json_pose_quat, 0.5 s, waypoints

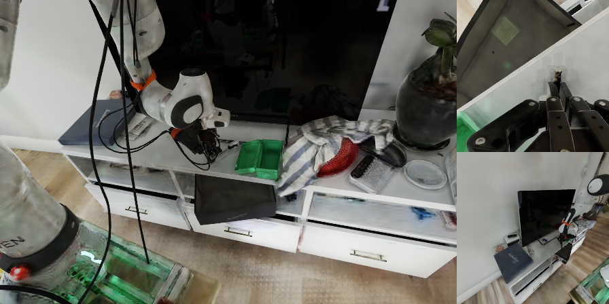R 472 -80 28, -5 0 -100, 43 90 -2, 7. Camera -34 -463 702, 60 36 -72, 41 -90 -11
{"arm": {"position": [0.472, -0.080, 0.028], "rotation": [0.025, -0.222, -0.975, 0.007], "gripper": 0.007}}

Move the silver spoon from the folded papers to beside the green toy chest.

{"arm": {"position": [0.475, -0.079, 0.021], "rotation": [0.025, -0.218, -0.976, -0.006], "gripper": 0.000}}
